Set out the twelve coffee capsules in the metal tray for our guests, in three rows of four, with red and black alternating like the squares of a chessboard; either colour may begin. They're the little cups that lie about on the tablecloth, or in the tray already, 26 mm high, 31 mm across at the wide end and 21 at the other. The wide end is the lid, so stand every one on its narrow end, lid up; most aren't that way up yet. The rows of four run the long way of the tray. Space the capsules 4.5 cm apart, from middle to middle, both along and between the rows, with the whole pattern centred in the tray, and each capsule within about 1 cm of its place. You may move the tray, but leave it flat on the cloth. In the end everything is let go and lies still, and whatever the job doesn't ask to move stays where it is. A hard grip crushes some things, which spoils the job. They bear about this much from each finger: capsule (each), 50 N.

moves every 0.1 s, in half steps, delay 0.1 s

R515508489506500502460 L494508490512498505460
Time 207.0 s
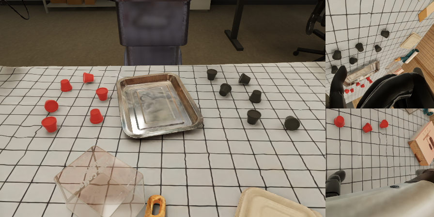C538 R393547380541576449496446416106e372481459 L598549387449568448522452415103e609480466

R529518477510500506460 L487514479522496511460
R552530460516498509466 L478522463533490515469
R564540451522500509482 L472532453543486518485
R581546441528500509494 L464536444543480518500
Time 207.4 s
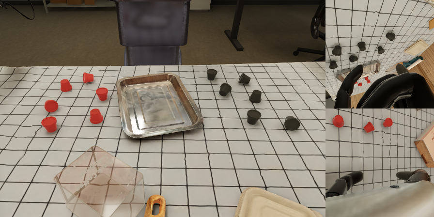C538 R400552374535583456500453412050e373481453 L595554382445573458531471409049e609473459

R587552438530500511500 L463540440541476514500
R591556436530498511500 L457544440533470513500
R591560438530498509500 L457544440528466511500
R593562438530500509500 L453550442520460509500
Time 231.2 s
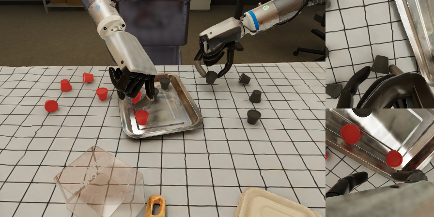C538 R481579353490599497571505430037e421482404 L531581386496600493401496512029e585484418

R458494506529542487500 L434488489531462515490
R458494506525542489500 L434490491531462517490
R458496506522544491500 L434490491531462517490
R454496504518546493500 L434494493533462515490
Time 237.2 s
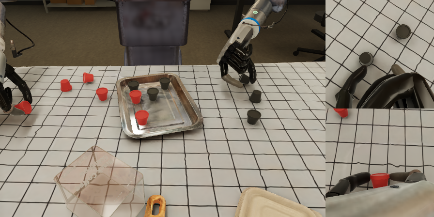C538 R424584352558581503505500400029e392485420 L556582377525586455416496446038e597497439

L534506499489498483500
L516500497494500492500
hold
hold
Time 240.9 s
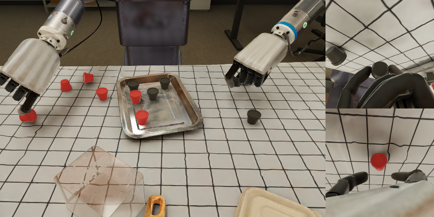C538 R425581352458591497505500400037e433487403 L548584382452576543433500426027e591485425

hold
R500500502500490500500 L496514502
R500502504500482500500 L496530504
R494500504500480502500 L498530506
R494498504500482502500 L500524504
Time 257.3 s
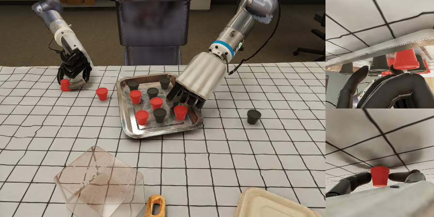C538 R433591387468571437589500455026e388508442 L507587368427561531460500408034e581497421

R494458494508506496490 L520456491500494498508
R488448491514512493490 L537446486500488494508
R485462485523518487490 L563462477500480492505
R483486485531524481490 L579484473500474490500
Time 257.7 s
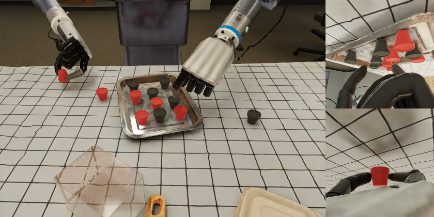C538 R433583386469577444587499450026e384500439 L512579366428564528464500407038e585490421

R481494481533526477490 L595496472499470486500
R481494481533526473490 L599498472499470486500
R479492479533524471490 L605502471497470486500
R479494479533522471490 L603504471497470486500
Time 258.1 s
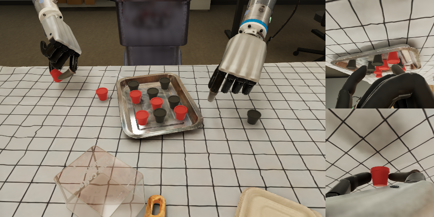C538 R430582383478593472575498434026e382489435 L531578361431572513483501401038e590485423

R477496477531520471490 L593508474499472486500
R479498479529518467490 L583510476499474488500
R477500477527514467490 L561508481498482490500
R477502479527512467490 L543506486498488494500
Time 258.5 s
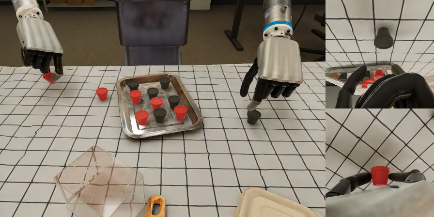C538 R427582381499600496564497423026e381479432 L548580356437577501500501400038e591483424

R475502479527508467490 L520502495500494498500
R475506481528506465490 L508500498
R481508483523502469490
R488510489521498471490
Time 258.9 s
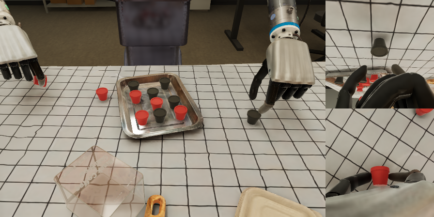C538 R423582376529594517554498416026e384478428 L553580355439579497505500400038e591483424

R492508492517496479490
R496506496511494486490
R502504500504496492490
R502504502
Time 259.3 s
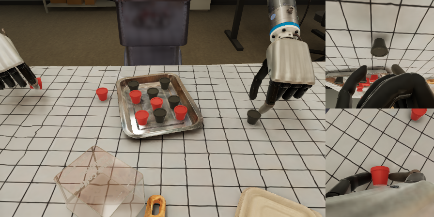C538 R420583374545584529554500416026e387486425 L553580355439579497505500400039e591483424

hold
hold
hold
R500516502 L500524500
R500532502 L500546500
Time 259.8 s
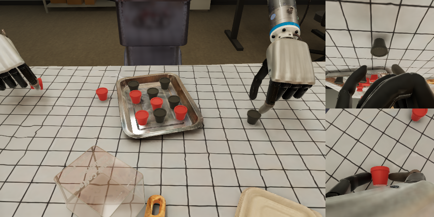C538 R421584374546584529554500416026e388488425 L554581354439579497506500400039e591484424

R502534504 L500548506
R502528504 L498538504
R502516502500500500514 L500520502500500500484
R502508502500500500510 L498510504500500500484
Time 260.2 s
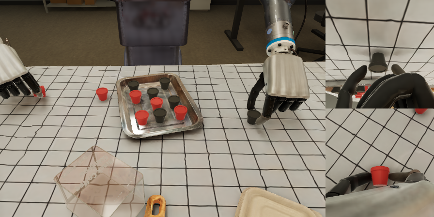C538 R421589374546584530554500416026e390494426 L554588354439579497506500400038e589490424

R498502500500500500518 L500504500500500500478
R498500500500500500516 L500504500500500500485
R500500500500500500509 L500502502500500500486
L500502502500500500486
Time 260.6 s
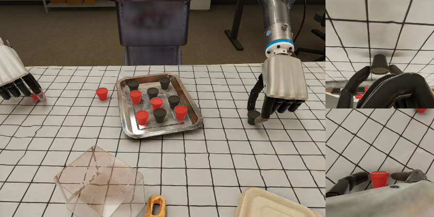C538 R421590374546584530554500416037e390495427 L553589354439579497506500400029e589491425

L500502502500500500486
hold
R500490500494500508500 L500490502
R502480500489500516500 L500476502
R500472494485502523500 L482456499500504500490
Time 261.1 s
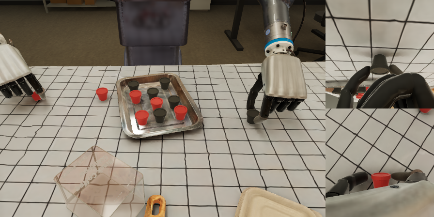C538 R421590376542587528556500417037e388491427 L553588355439579497505501400029e589490424

R498476494481502529500 L460440496498510500490
R502478498479504533500 L426456501498518500490
R500480500476506535500 L408476502498522500490
R502482502479508533500 L385488509500528502490
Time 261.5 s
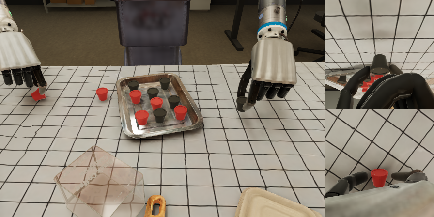C538 R421585375518598512557499418037e384481429 L543580356440580503496500400029e588484421

R502486502479508533500 L379490511500530502490
R504488504479506533500 L375494513500530502490
R506492504477506533500 L373494512500530502490
R508494504477506533500 L375498511500530500490
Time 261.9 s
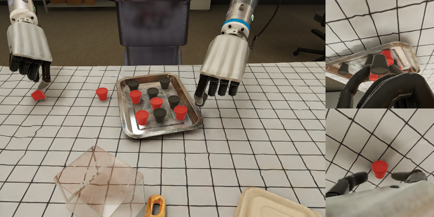C538 R421582375488599492557500418037e381483433 L519579359441579516475501403029e579484415

R508498506477506533500 L375500511498530500490
R506500506479504529500 L385502511500528502490
R506502506481504527500 L397502510500526502490
R504502504485502519500 L426500505498518500490
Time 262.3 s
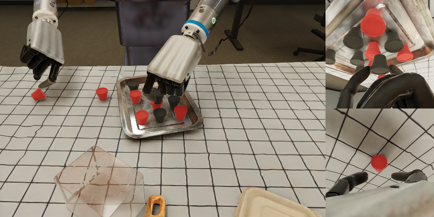C538 R422581375463590475556500417037e385494433 L495580361446579527456501410029e568486410

R504504504491502512500 L446498506500514500490
R498500500494502508500 L474498501500506500490
L490496498
L496498498
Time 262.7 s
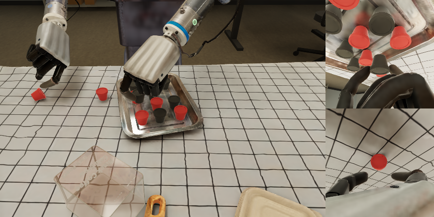C538 R423581376456585471555500416038e388501434 L487580362448579532449501414029e562487408

L498498498
L498498498
L498498498
L500498498
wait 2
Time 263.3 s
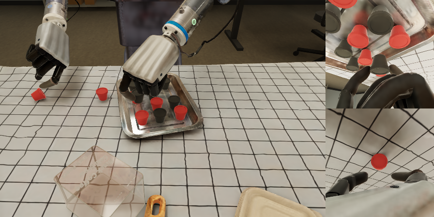C538 R423581376456585470555499416038e388501434 L486580362448579531449500414029e562487408

R496500500 L500520500
R492500498500502500500 L498540502
R490500498 L498542506
R490500496502504500500 L498534506
R492520496 L500518502500500502514
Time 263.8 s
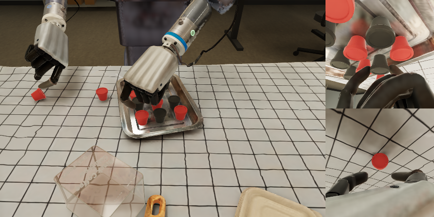C538 R422582376455585471554500416038e388502434 L486586362448580531449500414029e561493409

R498542498 L498508504500500500508
R504544502 L500502500500500500511
R504536502 L498500500500500500509
R502518500500500500485 L500488500500500500505
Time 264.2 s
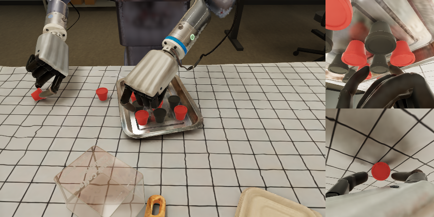C538 R421588375455585472553500415038e390505435 L486588362448579531449500414032e561495410

R502508502500500500485 L500476502
R502502500500500500478 L516454499
R500502500500500500484 L532440501
R500488500500500500485 L556450500
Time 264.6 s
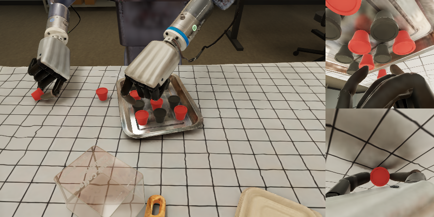C538 R421590375455585472553500415029e391507435 L487583363447579531449500414033e562491409

R500476500500500500485 L572468503
R516456499500496490485 L588478508
R534444497501492480490 L592476510
R564458497503484470490 L592474508
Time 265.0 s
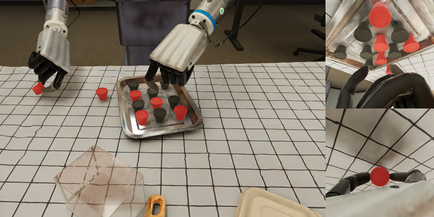C538 R424584376460587472554498416029e388503434 L502574364447579531450500414033e576481413

R584478498506478462490 L590474508
R600488500510472460490 L592478510
R604490503512468464490 L592480512
R606490501515468469490 L592482512
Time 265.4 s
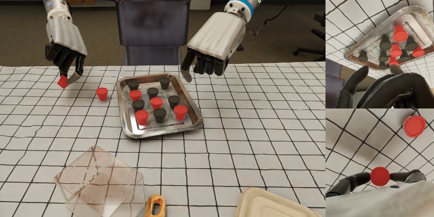C538 R440580376487595473562487423029e387496432 L518569366446578531450500413033e589476420

R606490501519468471490 L592484510
R606490499523470475490 L596484508496502496500
R606492499527472479490 L596486510496504496500
R610494497531474481490 L586488510
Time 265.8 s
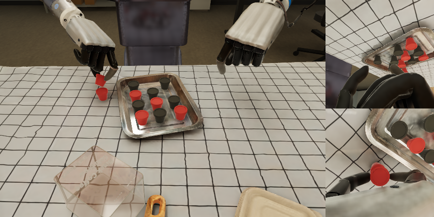C538 R462579378515598489573481435029e391491424 L536565368446578531450500413034e596470428

R608496497533474483490 L576490509
R612498501539476486490 L554492508
R612502501540476490490 L540496506
R604502501538480492490 L518498503
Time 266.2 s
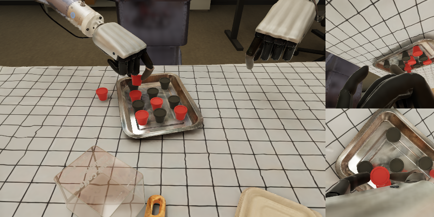C538 R487578378531592526581489442029e406486411 L551563370447579531449499414034e598465431

R590504502536484496490 L510500502
R566504503526488499490
R546504502514490501490
R522504503508494500490
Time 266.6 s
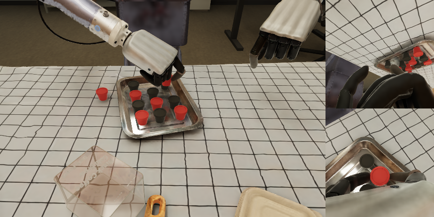C538 R504579378532580550585499447029e424485404 L553562370447579531449499414034e598465431

R508502502
hold
hold
hold
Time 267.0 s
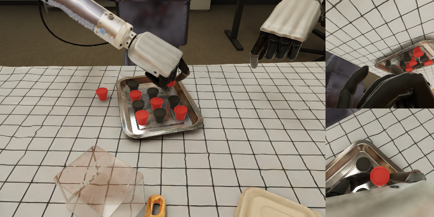C538 R505579378531579552586500449029e428486404 L553562370447579531449499414034e598465431

R502522500
R500544498
R498546504
R500536504
R500518502500502500514
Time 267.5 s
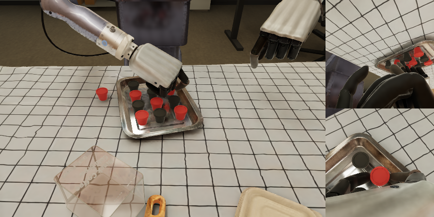C538 R506586378531579552586500449029e430492405 L553562370447579531449499414034e598465431

R500508502500502500507
R500502498502502500511
R500500496500500500509
R500500500500500500505
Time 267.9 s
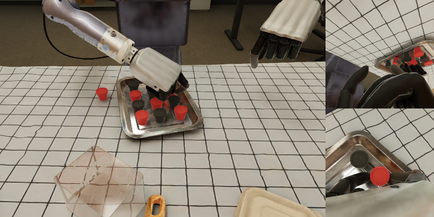C538 R506588378531579552586500448031e431494406 L553562370447579531449499414034e598465431

hold
hold
hold
R500486498
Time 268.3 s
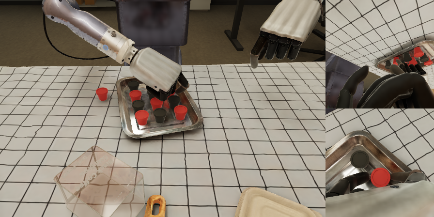C538 R506588378531579552586500449032e431494406 L553562370447579531449499414034e598465431

R500474498
R482454493496502500509
R466444493494504504509
R438460489494510506506
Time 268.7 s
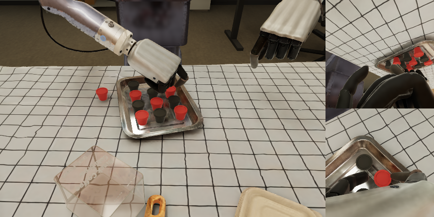C538 R504582379530581551586500449036e427488405 L553562370447579531449499414034e598465431

R422482489490512508500
R406496492490514510500
R402494492490516508500
R398500490490516508500
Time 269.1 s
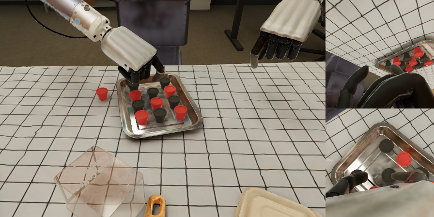C538 R490578378529586543583500444037e415481406 L553562370447579531449499414034e598465431

R398504492490516508500
R410506494490512508500
R418508494492512508500
R440506497494508506500
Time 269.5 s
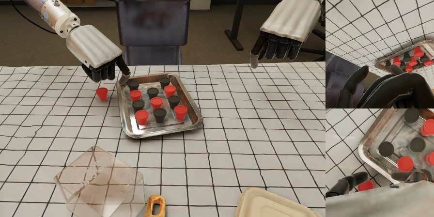C538 R469579376527591532577500436037e401478412 L553562370447579531449499414034e598465431

R456506498496506504500
R480502499
R492500502
hold
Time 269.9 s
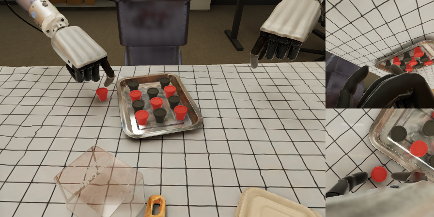C538 R461580375525593528575500433037e398478414 L553562370447579531449499414034e598465431

hold
hold
R498500500506502494500
R498500500513502489500
R498502500510498490500
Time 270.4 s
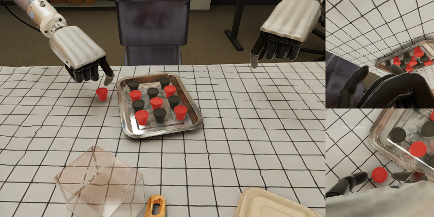C538 R461580375529590531573500432037e398478414 L553562370447579531449499414034e598465431

R502502502510496490500
R502524502506496494500
R502548502
R504548508
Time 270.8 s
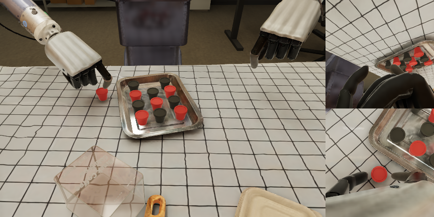C538 R461583375534587537574500433037e400482413 L553562370447579531449499414034e598465431

R502536506
R502518502500500500485
R502510502500500500485
R502504502500500500478
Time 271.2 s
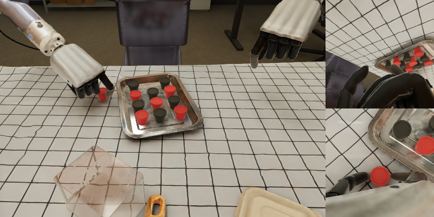C538 R461589375533587537574500433033e402488413 L553562370447579531449499414034e598465431

R502502502500500500484
R500502502500500500485
R500502502500500500485
R500502502500500500485
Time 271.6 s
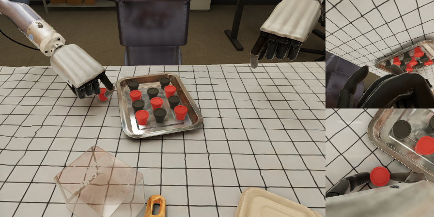C538 R461589375534587537574499433029e402488413 L553562370447579531449499414034e598465431

R500490502
R500476500
R514454501
R530438503496498502490
R556452512494498504490
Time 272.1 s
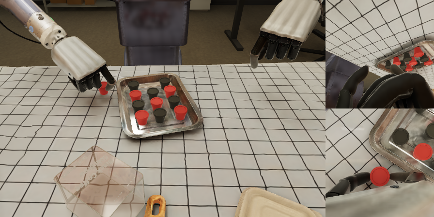C538 R463583377533587537575500434029e401483413 L553562370447579531449499414034e598465431

R569474517494498506490
R583486528496498504490
R589490528494498504490
R587498532498498502490
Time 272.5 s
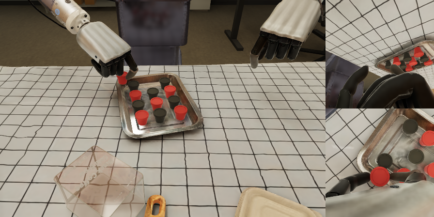C538 R475579380527591532577500436029e400479413 L553562370447579531449499414034e598465431

R579502529500500500490
R557502521500500500490
R541500514500500500490
R518500503
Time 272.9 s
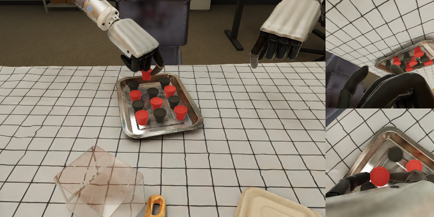C538 R490579386524592530578500438029e408483409 L553562370447579531449499414034e598465431

R506500502
hold
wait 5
R500520498
R502542496
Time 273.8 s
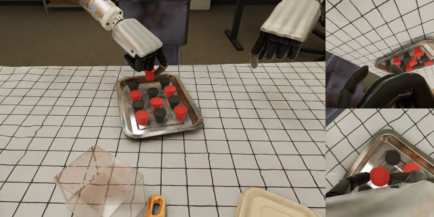C538 R492580386524592530578500438029e410485408 L553562370447579531449499414034e598465431

R500544500
R500534504
R500520502500500500514
R500510500500500500507
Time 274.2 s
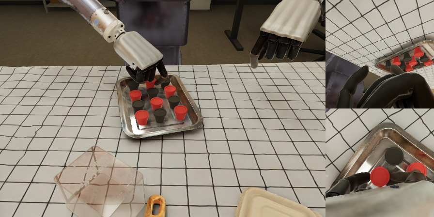C538 R492587386524592530578499438029e411490409 L553562370447579531449499414034e598465431

R500502498500500500510
R498500500500500502509
R498500500500500502506
hold
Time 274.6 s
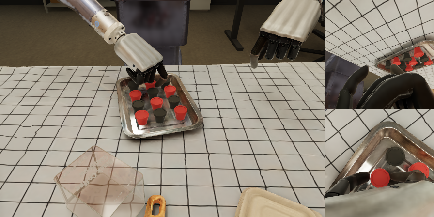C538 R492588386524592530578500438032e411491410 L553562370447579531449499414034e598465431

hold
hold
R500486498
R500474498
R486452497
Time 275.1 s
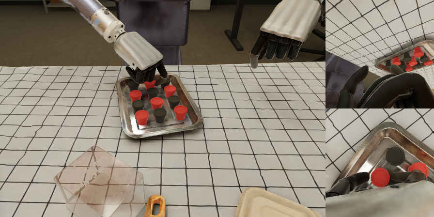C538 R492586386523593530578500438033e411489409 L553562370447579531449499414034e598465431

R472436497
R450446492
R436462493
R420472494
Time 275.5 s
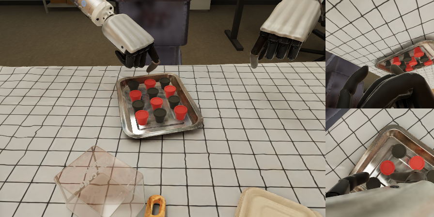C538 R487577386524592530578500438033e406480410 L553562370447579531449499414034e598465431

R418470492
R414470492
R414470494
R412476494
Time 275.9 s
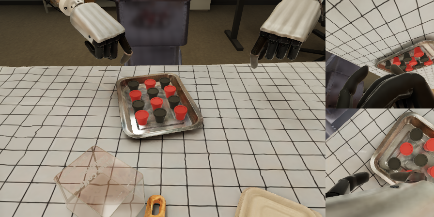C538 R469570385525592531578500437033e394471417 L553562370447579531449499414034e598465431

R412476490
R414478492
R414480492
R422484495
